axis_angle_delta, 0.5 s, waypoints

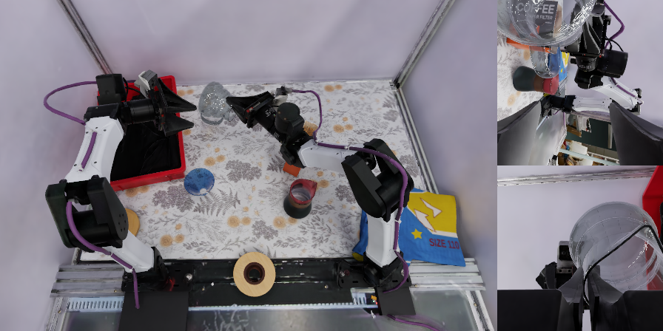R 444 81 264, 74 67 9, 2 11 -99, 6. L 374 191 289, 37 -89 -27, 3 -28 96, 69. Camera -110 27 892, 48 1 -88, -1 -100 -2

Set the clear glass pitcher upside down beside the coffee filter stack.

right position: -0.7 0.1 3.2; rotation: 0.71 -0.70 0.05 6.4; gripper: 0.0
left position: 0.0 0.0 0.0; gripper: 7.0
